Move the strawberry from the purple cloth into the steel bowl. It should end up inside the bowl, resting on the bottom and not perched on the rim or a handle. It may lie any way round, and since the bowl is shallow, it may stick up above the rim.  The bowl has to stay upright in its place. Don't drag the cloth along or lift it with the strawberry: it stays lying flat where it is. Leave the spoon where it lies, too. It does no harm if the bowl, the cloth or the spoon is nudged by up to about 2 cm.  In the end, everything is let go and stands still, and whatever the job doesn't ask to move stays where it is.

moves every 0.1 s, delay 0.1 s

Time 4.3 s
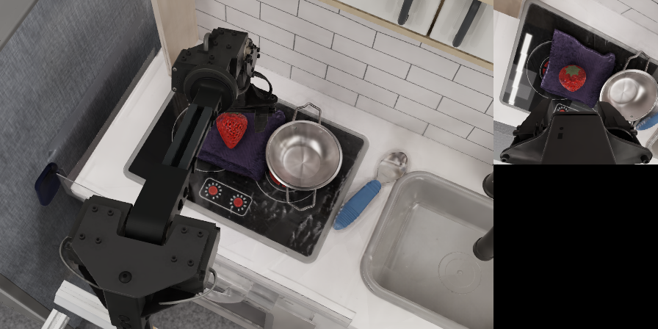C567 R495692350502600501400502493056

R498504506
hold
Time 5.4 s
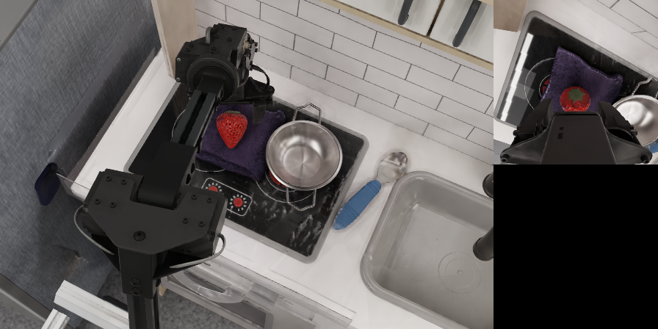C567 R495701352502600502400502496056

R501517497
R501509498499501500474
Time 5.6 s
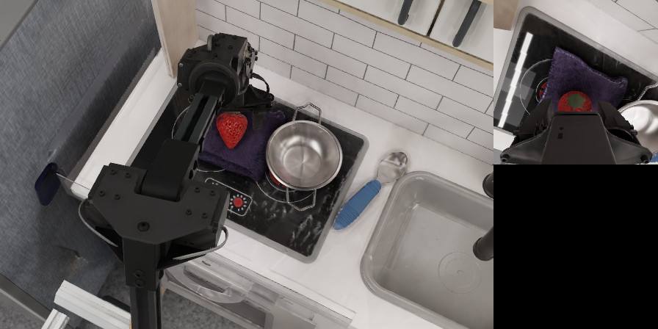C567 R495704352502600501400502496056

R501504498499501501474
R501501498500501500486
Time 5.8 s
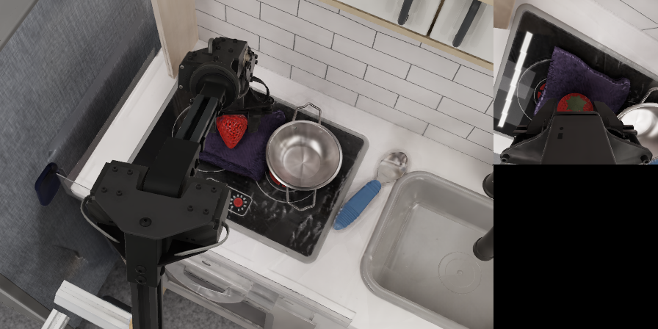C567 R495705352501600501400501496039

R501501498500501500492
R501501498500501500493
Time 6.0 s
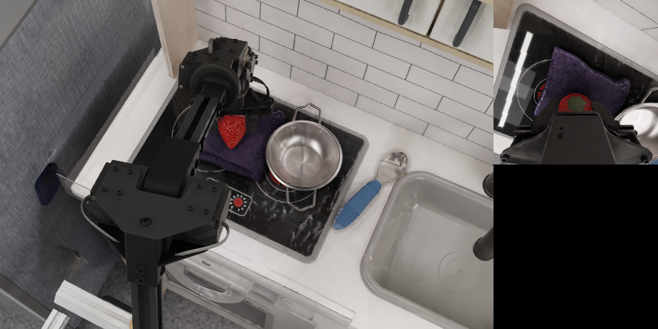C567 R495705352501600501400501497038

R501501499500501500493
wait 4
R506483497
R512465494
R535468486
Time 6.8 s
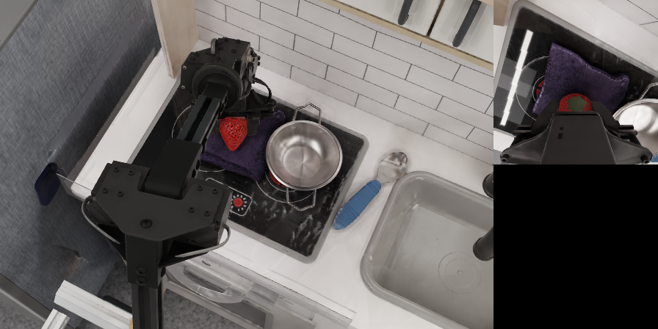C567 R496703350501600498400501498038

R554477478
R554496478
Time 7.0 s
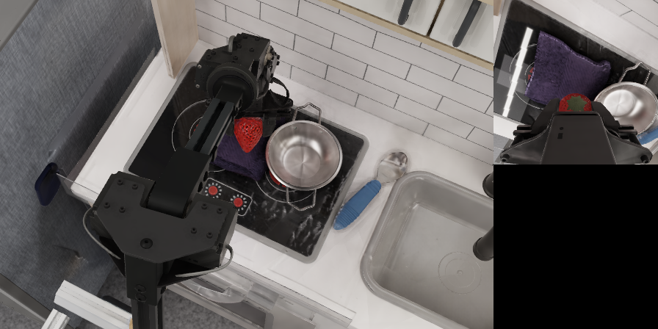C567 R506697345500600498400500497038

R545509481501503499490
R524508490
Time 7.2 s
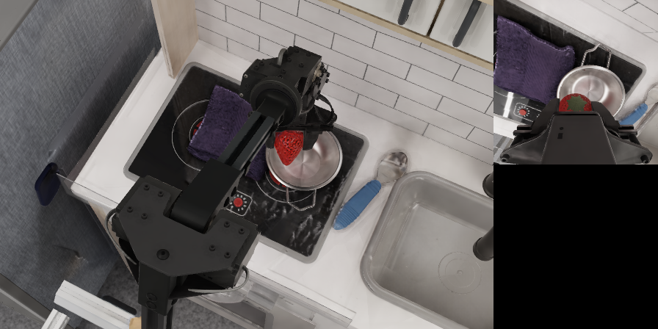C567 R514697342500600499400500500038

R508503497
hold
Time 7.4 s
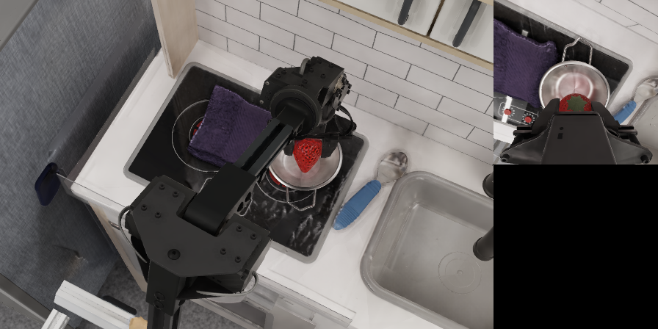C567 R519698340500600499400500501038

R500499502
R500499503
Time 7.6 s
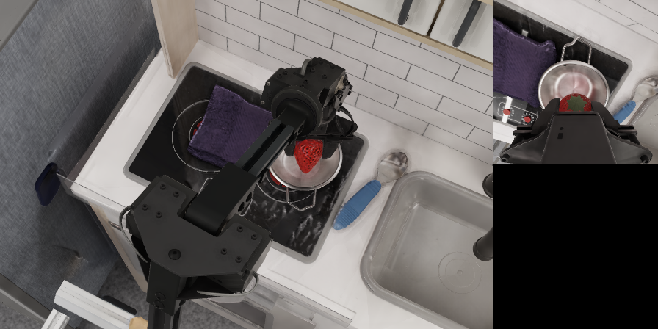C567 R519698340500600499400500501038

R500499503
hold
hold
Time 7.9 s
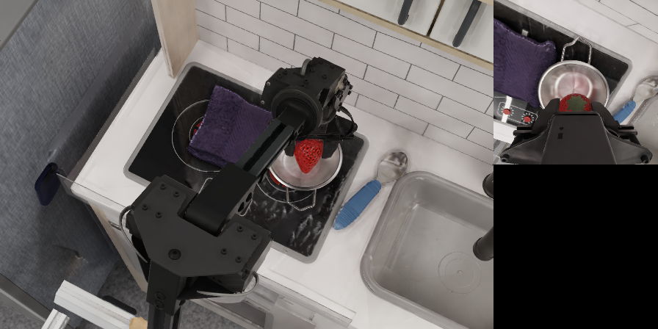C567 R519698340500600499400500501038

R496510502
R493520504
R493522502
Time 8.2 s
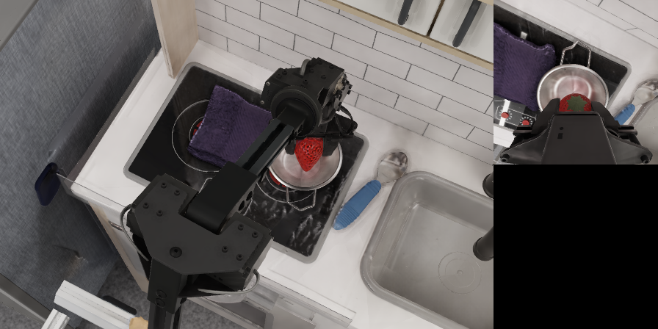C567 R518701342502600502400502500038

R495519500
R498511499499500501514
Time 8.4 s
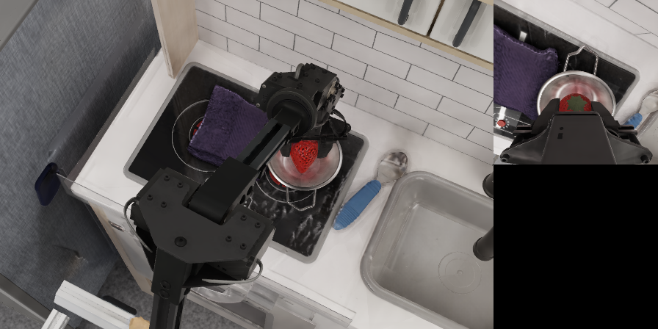C567 R518705342502600501400502499038

R499506499499500501511
R499499500500500500507
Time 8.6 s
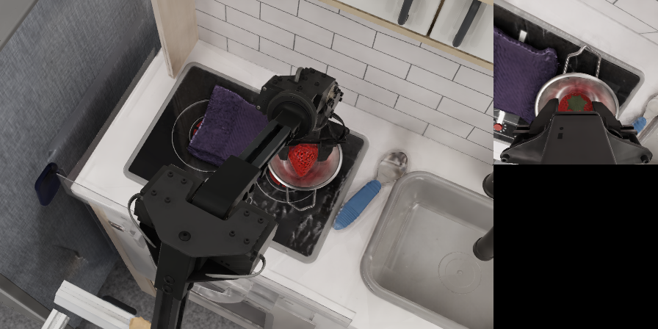C567 R518706342501600500400501499048

R499494500
R499476500
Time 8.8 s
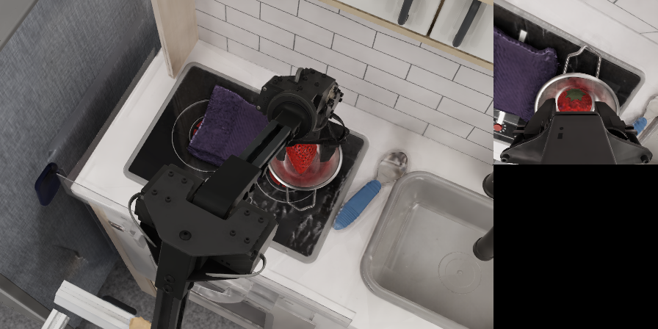C567 R518706342501600500400501499048

R499461500
R500456502501500499507
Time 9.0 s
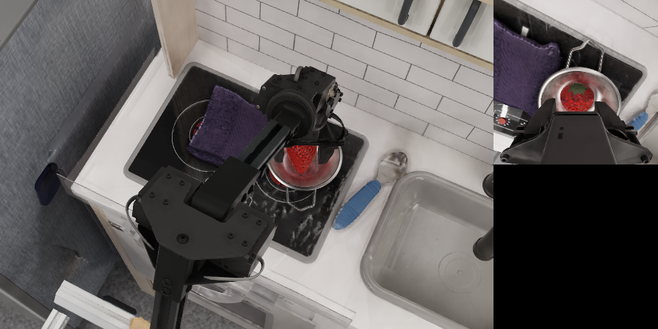C567 R516701340499600497400499499048

R501459503502500499507
R501476502
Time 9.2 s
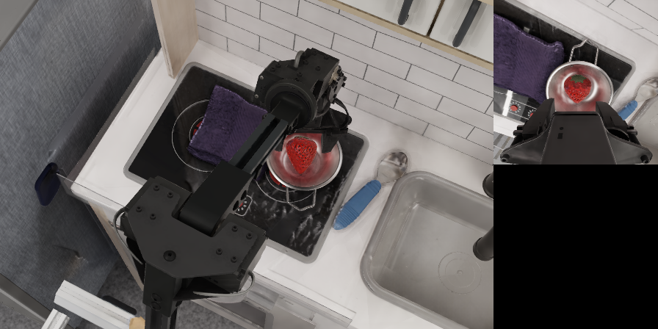C567 R517693341500600498400499499054

R501490501
R500497499
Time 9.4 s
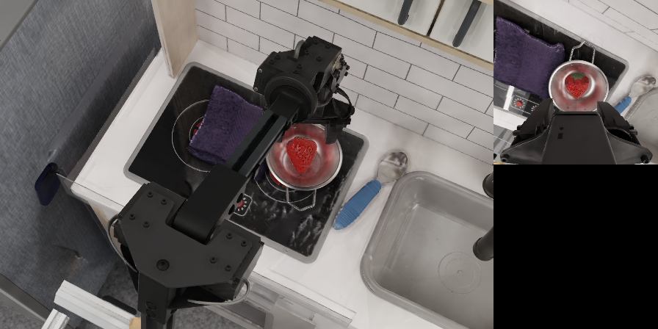C567 R517691342500600499400500499055

R500497500
R500497500
R500498499
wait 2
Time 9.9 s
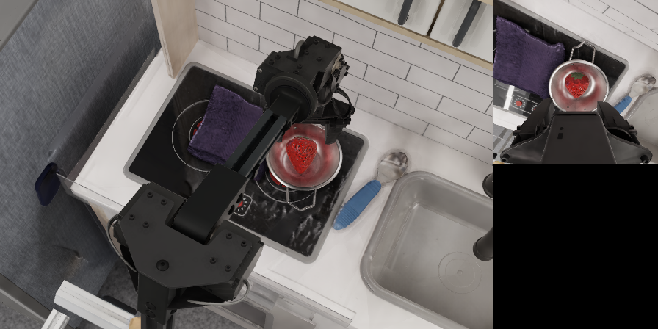C567 R517691341500600499400500499055

hold
hold
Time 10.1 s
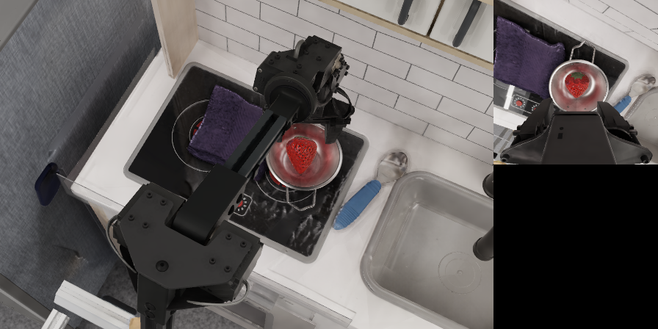C567 R517690341500600499400500499055

hold
hold
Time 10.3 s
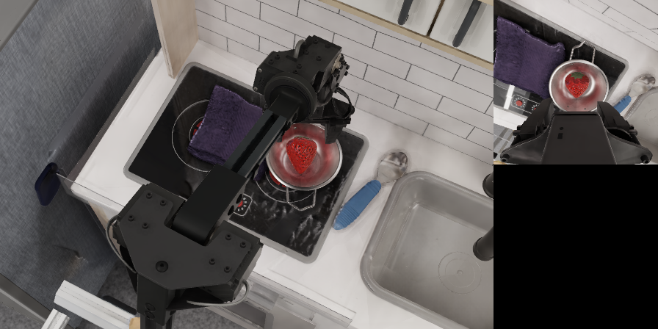C567 R517690341500600499400500499055

hold
hold
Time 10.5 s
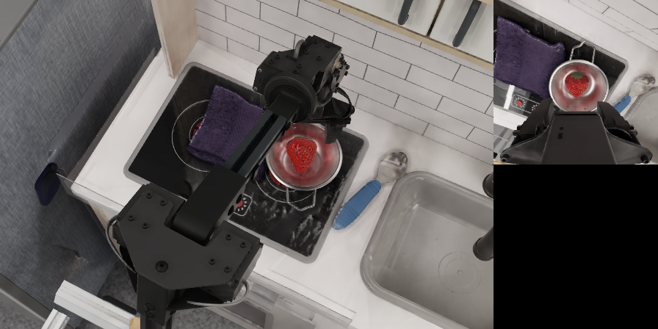C567 R517690341500600499400500499055

hold
hold
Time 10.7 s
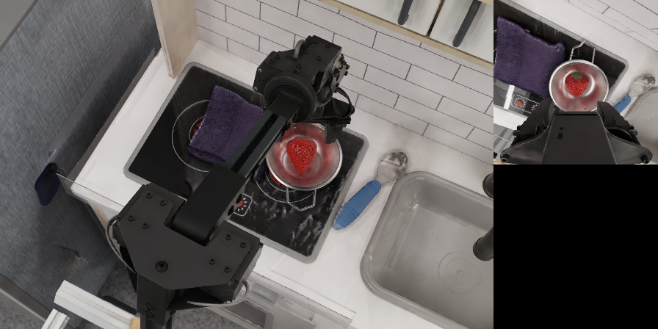C567 R517690341500600499400500499055

hold
hold
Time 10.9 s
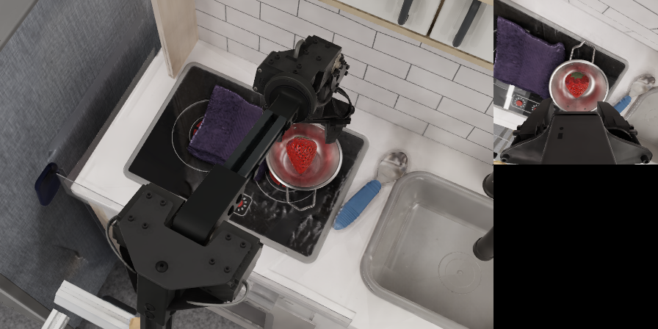C567 R517690341500600499400500499055

hold
hold
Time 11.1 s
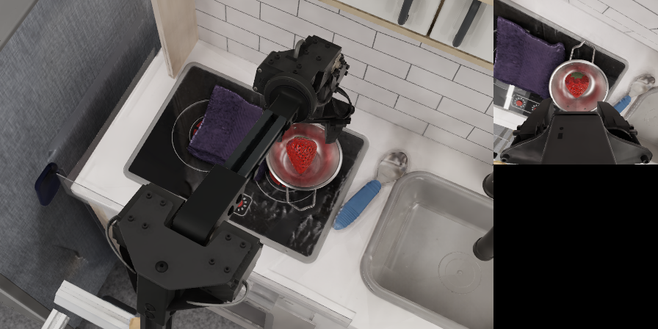C567 R517690341500600499400500499055

done
